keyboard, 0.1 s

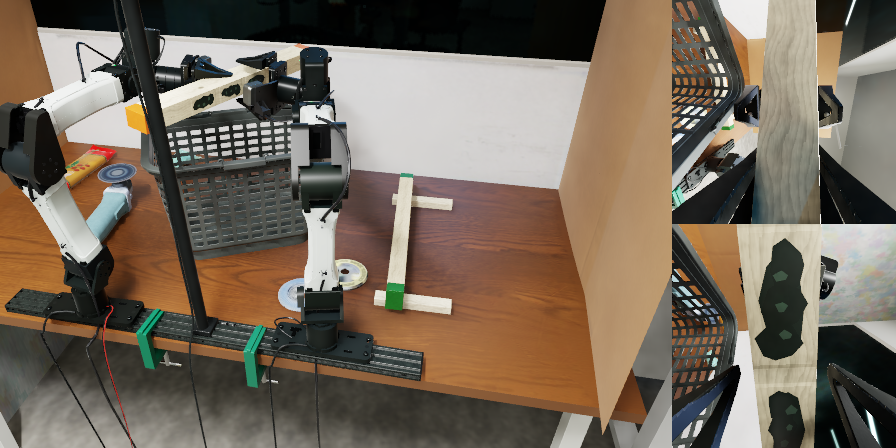R -201 423 1174, -94 -8 34, 8 -100 -1, 86. L -230 421 1146, 99 10 1, 10 -99 -3, 39. Camera 853, 0 56 83, 100 -1 0

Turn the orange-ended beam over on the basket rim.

R> d1 f1 x1 L> x39
